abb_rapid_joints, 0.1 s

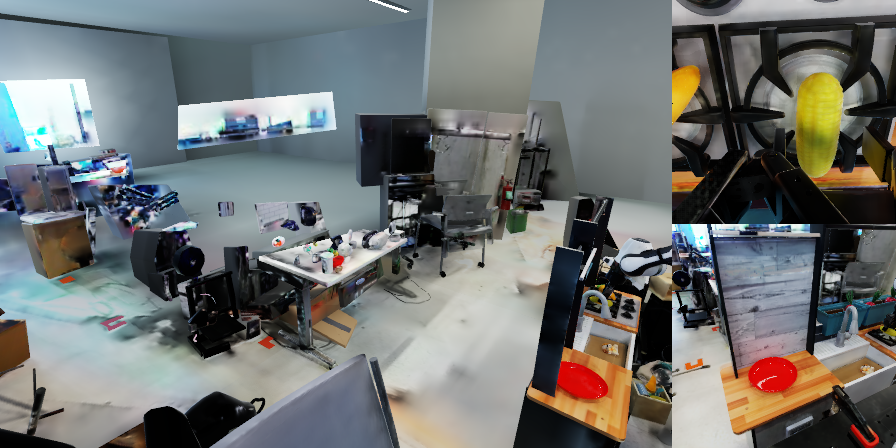R joints -46 83 16 -52 -13 144 -36, 645 -459 64, 23 -1 -97, 0 100 -1, 58. Camera 553 1550 992, 65 -69 -33, -73 -69 0
MoveAbsJ [-46.1,82.7,16.2,-51.9,-13.1,144.1,-35.8], vmax, fine, tool0;
g_MoveTo 58.2;

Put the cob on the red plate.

MoveAbsJ [-45.8,86.4,16.9,-45.7,-12.3,141.8,-37.3], vmax, fine, tool0;
